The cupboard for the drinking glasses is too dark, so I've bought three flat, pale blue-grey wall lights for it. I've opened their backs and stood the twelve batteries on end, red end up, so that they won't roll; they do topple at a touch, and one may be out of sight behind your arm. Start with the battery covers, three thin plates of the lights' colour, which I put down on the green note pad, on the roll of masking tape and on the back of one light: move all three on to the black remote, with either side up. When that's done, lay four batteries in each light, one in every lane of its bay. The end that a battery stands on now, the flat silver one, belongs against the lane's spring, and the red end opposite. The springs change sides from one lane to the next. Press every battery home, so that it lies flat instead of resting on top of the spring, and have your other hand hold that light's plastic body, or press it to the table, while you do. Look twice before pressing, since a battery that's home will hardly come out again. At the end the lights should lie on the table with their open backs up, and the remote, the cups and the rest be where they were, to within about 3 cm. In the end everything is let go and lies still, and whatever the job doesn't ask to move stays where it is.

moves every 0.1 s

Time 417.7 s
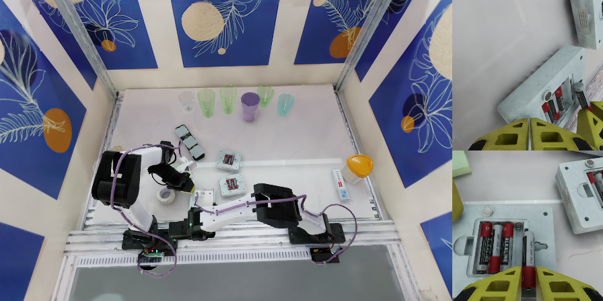C559 R481735332504570571600496499009 L466738342563574475568432471000

R497484511509502503492 L495507498500501504500
R498484511508501503492 L494507498500501504500
R498484510508501503492 L494507498500501504500
R498486509507501502492 L494507498500501504500
R498488507505501502492 L495507498500501504500
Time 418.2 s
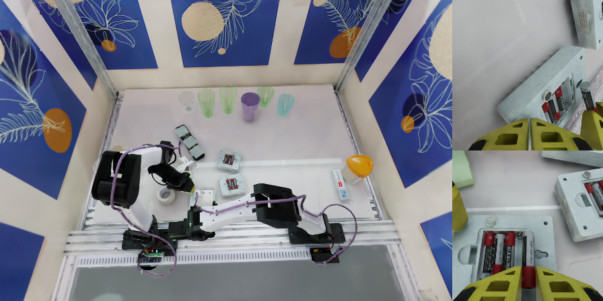C559 R480733334503567574600497498009 L466738342563574475568432471000

R499491505503501502492 L495507498500501504500
R500495503 L494507498500501504500
R501497502 L494507498499501504500
R501498501 L494507498499501504500
L495507498500501504500
L495507498500501504500
R499501502 L494507498500501504500
R498504504500500500492 L494507498499501504500
R496506505 L494507498500501504500
R494508505500500501492 L495507498500501504500
R494508505 L495507498500501504500
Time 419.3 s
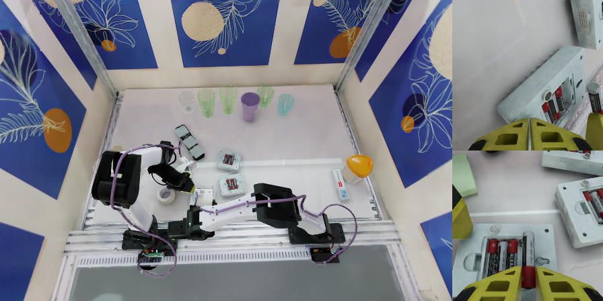C559 R480731335503565576600498497009 L466738342563574475568432471000

R494510505 L494507498500501504500
R494512504 L494507498500501504500
R494514504 L494507498500501504500
R494517503 L494507498499501504500
R495516503 L494507498500501504500
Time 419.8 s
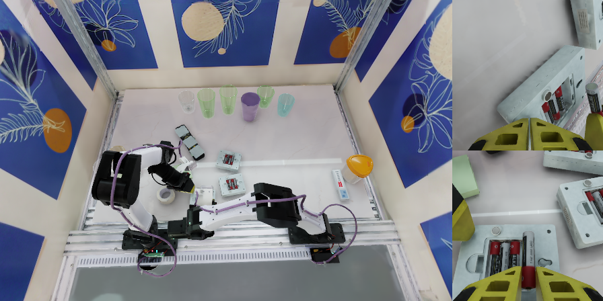C559 R479731335503565576600500497009 L466738342563574475568432471000

R496516503 L495507498500501504500
R497516503 L495507498500501504500
R497515503 L494507498500501504500
R497515504 L494507498500501504500
R498513503 L494507498499501504500
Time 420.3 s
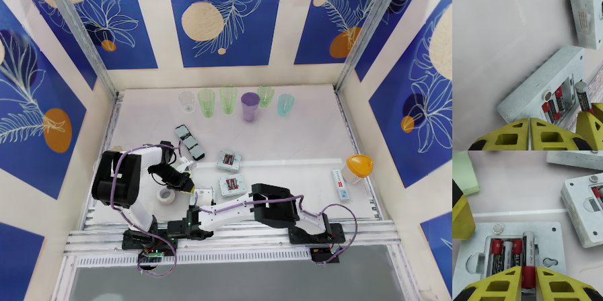C559 R478734335503565576600500497009 L466738342563574475568432471000

R500508502 L495507498500501504500
R501504501 L495507498500501504500
R501502500 L494507498500501504500
L494507498500501504500
L494507498500501504500
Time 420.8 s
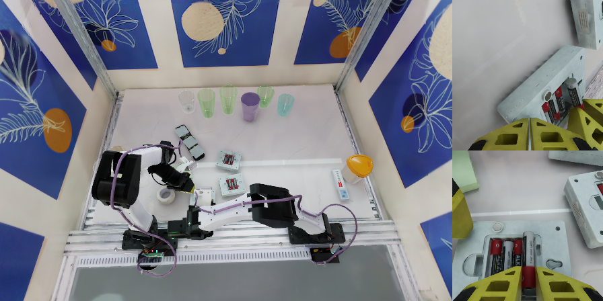C559 R478735336502565576600500497009 L466738342563574475568432471000

L494507498500501504500
L494507498500501504500
R501497499 L495507498500501504500
R500494498 L495507498500501504500
R501495497 L494507498500501504500
R501495496 L494507498499501504500
R501498497 L494507498499501504500
R501501497 L495507498500501504500
R501501497 L495507498500501504500
R501501497 L494507498500501504500
R501501497 L494507498500501504500
R501500497 L494507498499501504500
R501500497 L494507498499501504500
R501500497 L495507498500501504500
R501500498 L495507498500501504500
R501500498 L494507498500501504500
L494507498500501504500
L494507498500501504500
L495507498500501504500
L494507498500501504500
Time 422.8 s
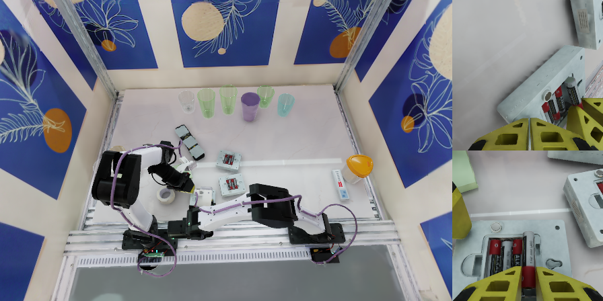C559 R478736336503565576600500497009 L466738342563574475568432471000

L494507498500501504500
L494507498500501504500
L495507498500501504500
L495507498500501504500
L494507498500501504500
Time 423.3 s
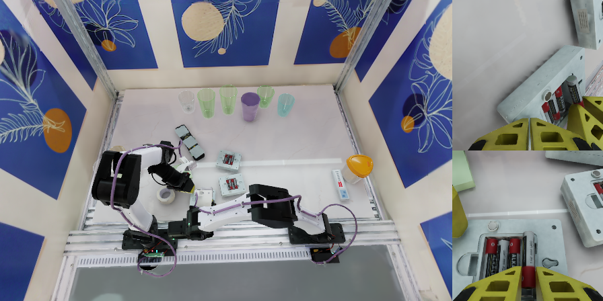C559 R479736336504565576600498497009 L466738342563574475568432471000

R498499500 L494507498500501504500
R498499500 L494507498500501504500
R498497500 L495507498500501504500
R498494500 L495507498500501504500
R497494499 L494507498500501504500
R497494499 L494507498499501504500
R498498499 L494507498500501504500
R499502499 L495507498500501504500
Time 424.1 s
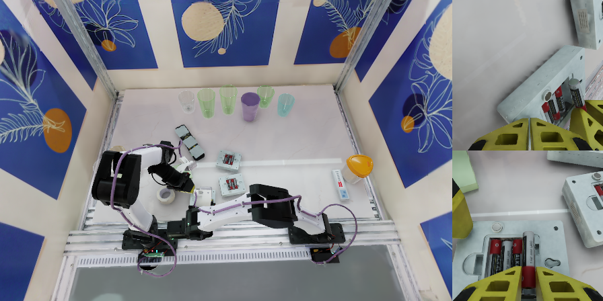C559 R478735335503565576600499497009 L466738342563574475568432471000

R499503499 L495507498500501504500
R499503500 L494507498500501504500
R499502500 L494507498500501504500
L494507498500501504500
L494507498500501504500
L494507498500501504500
L495507498500501504500
L495507498500501504500
L494507498500501504500
L494507498500501504500
L494507498500501504500
L494507498500501504500
L495507498500501504500
R499501500500500502514 L495507498500501504500
R499501500500500502505 L494507498500501504500
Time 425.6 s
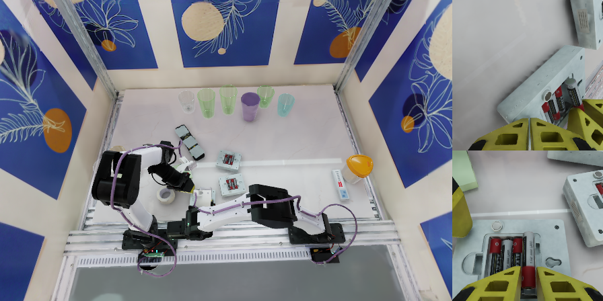C559 R478735335503565576600499497014 L466738342563574475568432471000

L494507498500501504500
L494507498500501504500
R503501500 L494507498500501504500
R503500500 L494507498500501504500
R501499500 L495507498500501504500
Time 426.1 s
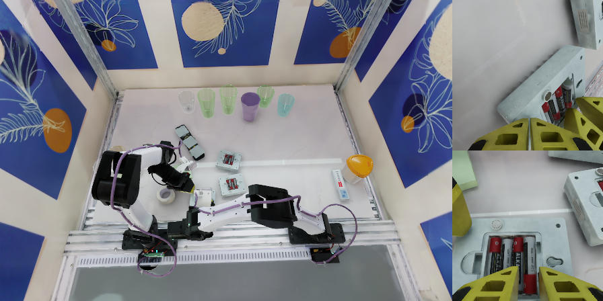C559 R478736335503565576600500497014 L466738342563574475568432471000

R500493500 L495507498500501504500
R500489500 L494507498500501504500
R500485500 L494507498500501504500
R501481500 L494507498499501504500
R501480500498500499500 L494507498500501504500
R501478501495500498500 L495507498500501504500
R501479503490500496500 L495507498500501504500
R500480505485500495500 L494507498500501504500
R501484507482501493500 L494507498500501504500
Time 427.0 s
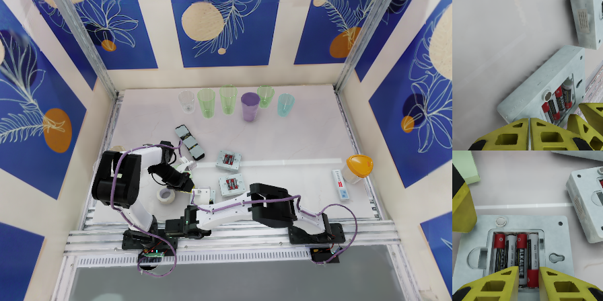C559 R477735335504570571600496498014 L466738342563574475568432471000

R504488510480501492500 L494507498500501504500
R506490507484501493500 L494507498499501504500
R508497503487500492500 L494507498500501504500
R507500500488499492500 L495507498500501504500
R505499499491499494500 L495507498500501504500
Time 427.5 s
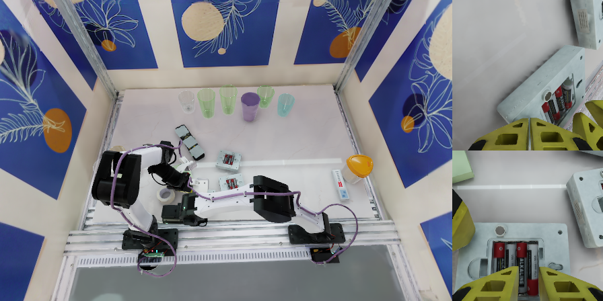C559 R477733337508579560600491498014 L466738342563574475568432471000

R505500502493500495500 L494507498500501504500
R506500502495500495500 L494507498500501504500
R505500502496500496500 L494507498500501504500
R505499503497501496500 L495507498500501504500
R505499503497501496500 L495507498500501504500
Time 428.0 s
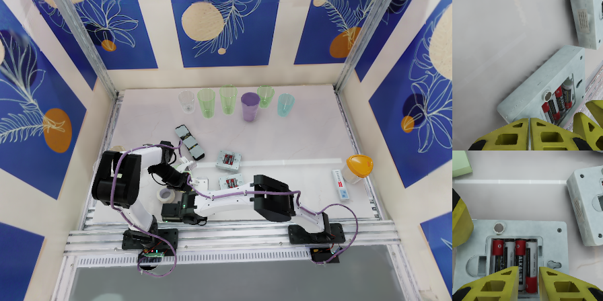C559 R478733337509581558599490498014 L466738342563574475568432471000

R504499503498501497500 L494507498500501504500
R503501502 L494507498500501504500
R503503500 L494507498500501504500
R501502499 L494507498500501504500
L494507498500501504500
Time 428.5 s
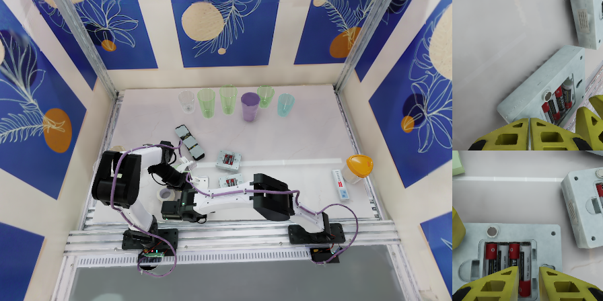C559 R479734337512582557599487498014 L466738342563574475568432471000

L494507498500501504500
L495507498500501504500
L495507498500501504500
R499499498500500500494 L494507498500501504500
R499499495500500500494 L494507498500501504500
R499501493 L494507498500501504500
R499504491 L494507498500501504500
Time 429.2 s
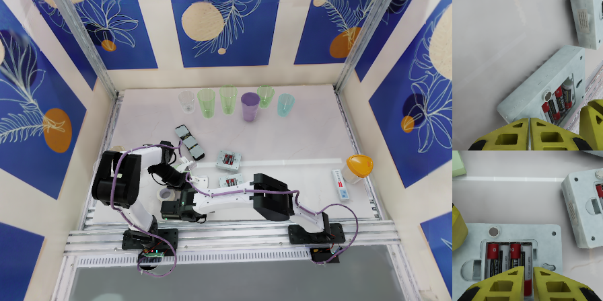C559 R479733337512582557599487498006 L466738342563574475568432471000

R499507491 L494507498500501504500
R498508490 L495507498499501504500
R498507490 L495507498500501504500
R497506491 L494507498500501504500
R497506493 L494507498500501504500
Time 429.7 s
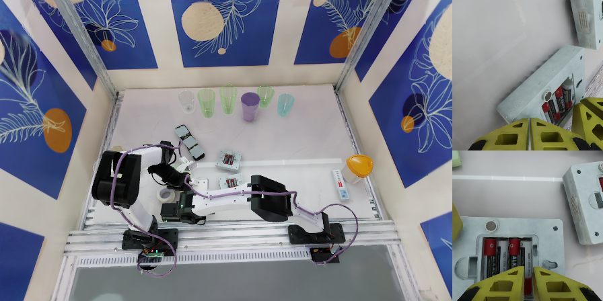C559 R479735336514581556599485498006 L466738342563574475568432471000

R498506493 L495507498500501504500
R498507494 L494507498500501504500
R498508496 L494507498500501504500
R499510497501501502500 L494507498500501504500
R500512498 L495507498500501504500
R500513499501502501500 L494507498500501504500
R501514500 L494507498500501504500
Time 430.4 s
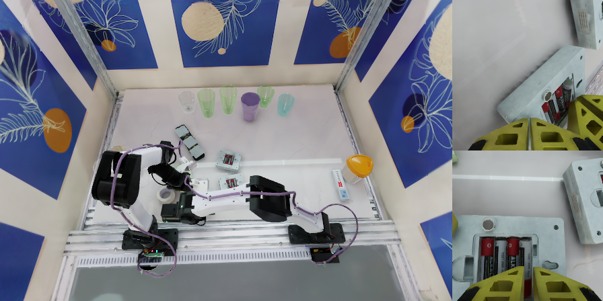C559 R479737336515581556599484498006 L466738342563574475568432471000

R500512500 L494507498500501504500
R500511500 L495507498500501504500
R498506496501500502500 L495507498500501504500
R496501492500500503500 L494507498500501504500
R496495493500500503500 L494507498500501504500
R496489494500500503500 L494507498500501504500
R497490497500500503500 L494507498500501504500
R498491500 L495507498500501504500
R500493503 L495507498500501504500
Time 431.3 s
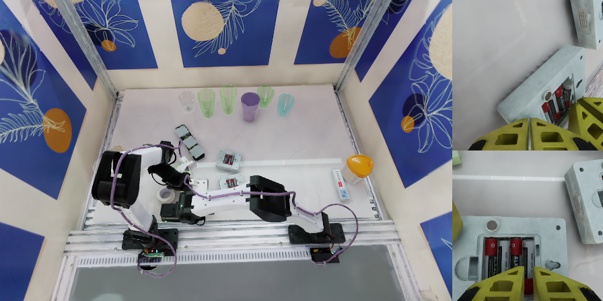C559 R478736336514581556599485497006 L466738342563574475568432471000

R500493505 L494507498499501504500
R500493503 L494507498500501504500
R500493503 L494507498500501504500
R499493502 L495507498500501504500
R499493502 L494507498500501504500
R499493502 L494507498500501504500
R499493502 L494507498500501504500
R499493501 L495507498500501504500
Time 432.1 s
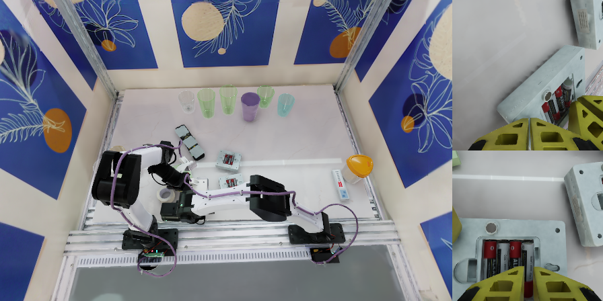C559 R479736337514581556599484498006 L466738342563574475568432471000

R499493501 L495507498500501504500
R499493500 L494507498500501504500
R499494500 L494507498500501504500
R499496500 L494507498500501504500
L494507498500501504500
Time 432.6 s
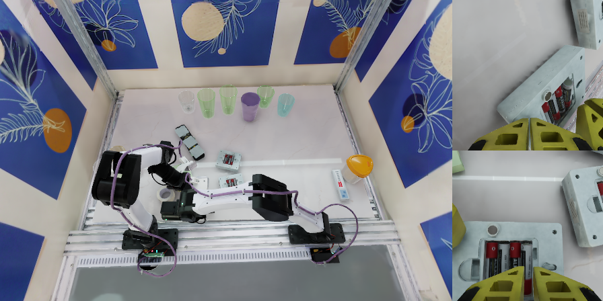C559 R478734337513582556599486498006 L466738342563574475568432471000

L495507498500501504500
L495507498500501504500
L494507498500501504500
L494507498500501504500
L494507498500501504500
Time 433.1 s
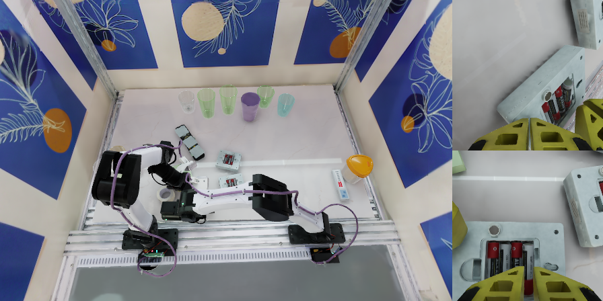C559 R478734337512582556599487498006 L466738342563574475568432471000

L494507498500501504500
R501500502 L495507498500501504500
R501500504 L495507498500501504500
R501501509 L494507498500501504500
R500502512 L494507498500501504500
R499502512 L494507498500501504500
R498501510 L494507498500501504500
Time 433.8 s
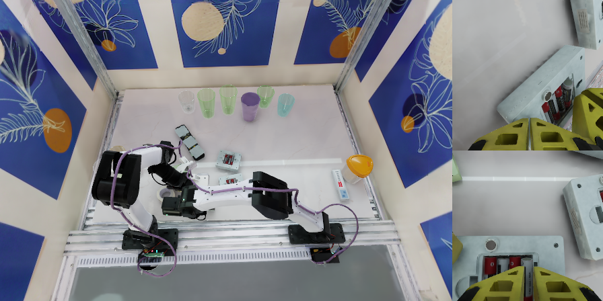C559 R479735341513582556599487497006 L466738342563574475568432471000

R498502505 L494507498500501504500
R498503502 L494507498500501504500
R499504501 L495507498500501504500
R499505501 L495507498500501504500
R500506500 L494507498500501504500
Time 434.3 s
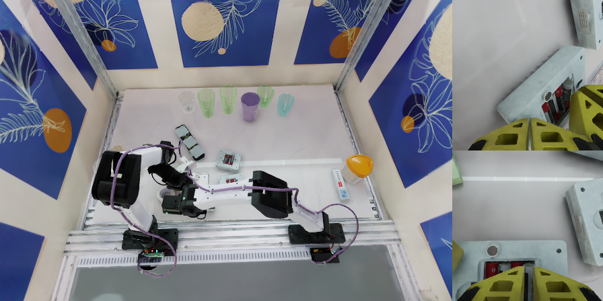C559 R478735341512582556599487497006 L466738342563574475568432471000

R500507500 L494507498500501504500
R502511499499500498500 L494507498500501504500
R502513498 L494507498500501504500
R504520495496500497500 L495507498500501504500
R507528493493500495500 L495507498500501504500
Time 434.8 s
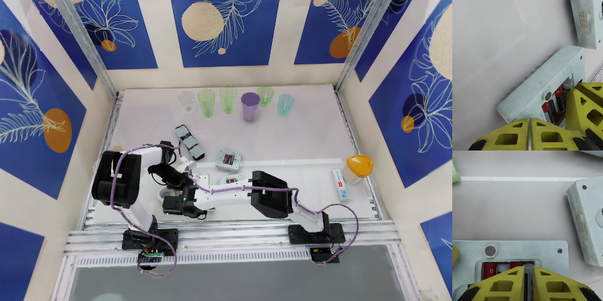C559 R478737341512582556599487497006 L466738342563574475568432471000

R507527493493500495500 L494507498500501504500
R508531491492500494500 L494507498500501504500
R510535489491501493500 L494507498500501504500
R510534489491501493500 L494507498500501504500
R510533490492501494500 L494507498500501504500
R506521494495501496500 L495507498500501504500
R502510499499500498500 L495507498500501504500
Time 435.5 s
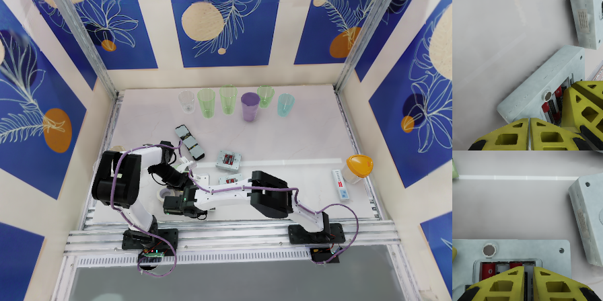C559 R479737341512582556599487498006 L466738342563574475568432471000

R502509499 L494507498500501504500
R502509498 L494507498500501504500
R502510498 L494507498500501504500
R502510498 L494507498500501504500
R502510498 L494507498500501504500
R502510498 L494507498500501504500
R502509498 L495507498500501504500
R502509498 L495507498500501504500
R502509498 L494507498500501504500
R502509498 L494507498500501504500
R502509498 L494507498500501504500
R502508498 L494507498500501504500
R502508498 L494507498500501504500
R502508498 L495507498500501504500
R502508499 L494507498500501504500
R502508499 L494507498500501504500
R502508499 L494507498500501504500
R502507498 L494507498500501504500
R502507498 L495507498500501504500
R502507499 L495507498500501504500
R502507499 L494507498500501504500
R502500499 L494507498500501504500
R502493500500500499500 L494507498500501504500
R502487500 L494507498500501504500
R502480500 L494507498500501504500
R503470500 L495507498500501504500
R502461500 L495507498500501504500
R507458498 L494507498500501504500
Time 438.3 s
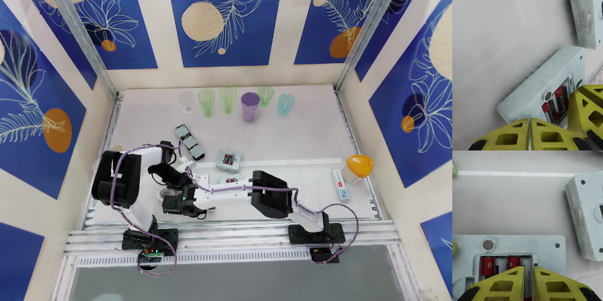C559 R479736340513584553599486498006 L466738342563574475568432471000

R511459495503500501500 L494507498500501504500
R512464496504500501500 L494507498500501504500
R509464498504500502500 L494507498500501504500
R505463499504500504500 L495507498500501504500
R503462499504500505500 L494507498500501504500
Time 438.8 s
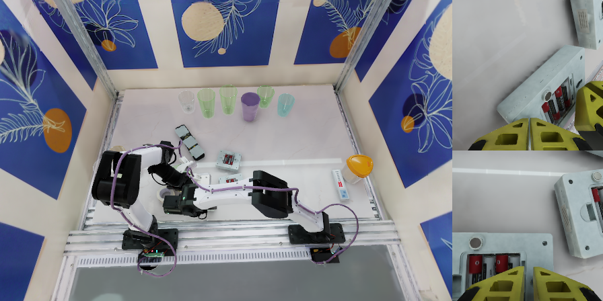C559 R481736340517583552598482498006 L466738342563574475568432471000

R502462499504500505500 L494507498500501504500
R503462500504500505500 L494507498500501504500
R501465500504500505500 L494507498500501504500
R500472501504500504500 L494507498500501504500
R499483502504500503500 L495507498500501504500
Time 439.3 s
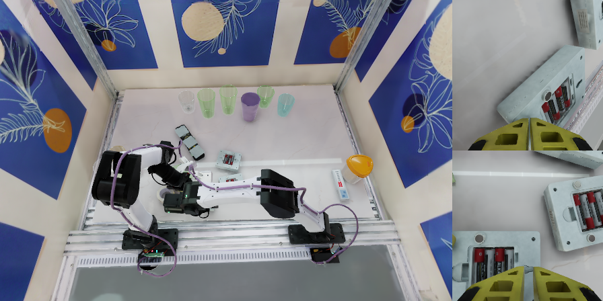C559 R483728339514583553599485497006 L466738342563574475568432471000

R498491503503500502500 L495507498500501504500
R496496503 L494507498500501504500
R496497502 L494507498500501504500
R496497502 L494507498500501504500
R496498501 L494507498500501504500
